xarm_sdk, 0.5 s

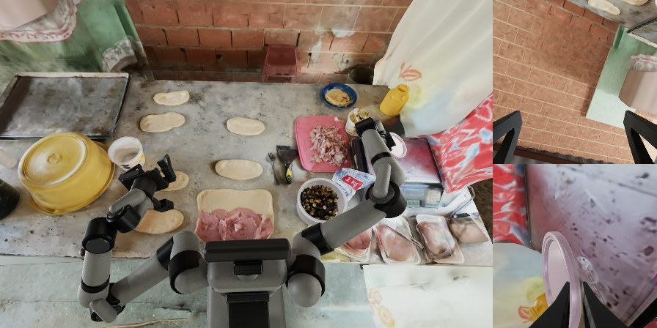R 444 -593 198, 11 -73 -68, -6 67 -74, 10. L 275 255 445, 94 -1 -34, -11 94 -33, 89. Camera -133 16 1102, 51 -3 -86, -5 -100 1
right.set_servo_cartesian([444.3, -592.6, 197.8, -132.6, 1.8, -173.1])
right.set_gripper_position(95)
left.set_servo_cartesian([275.0, 254.8, 444.6, -136.3, 61.8, -133.3])
left.set_gripper_position(838)

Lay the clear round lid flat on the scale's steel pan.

right.set_servo_cartesian([438.0, -611.7, 167.7, -131.5, 1.5, -170.9])
right.set_gripper_position(0)
